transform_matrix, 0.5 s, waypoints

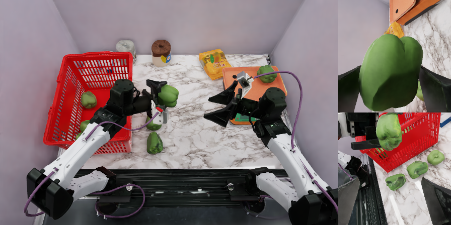R 231 -105 314, 33 95 0, 88 -30 -38, 103. L 280 59 305, 37 -89 -26, -58 -1 -82, 87. Camera -159 45 959, 49 0 -87, 0 -100 0
right matrix: 0.354 0.876 0.326 0.231 -0.124 -0.302 0.945 -0.105 0.927 -0.375 0.002 0.314; gripper: 0.103
left matrix: -0.726 -0.577 0.373 0.280 -0.454 -0.005 -0.891 0.059 0.516 -0.816 -0.258 0.305; gripper: 0.087

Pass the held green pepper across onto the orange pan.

right matrix: 0.372 0.873 0.316 0.235 -0.136 -0.286 0.949 -0.084 0.918 -0.396 0.012 0.312; gripper: 0.104
left matrix: -0.912 -0.371 0.176 0.261 -0.241 0.137 -0.961 0.008 0.332 -0.919 -0.214 0.301; gripper: 0.046
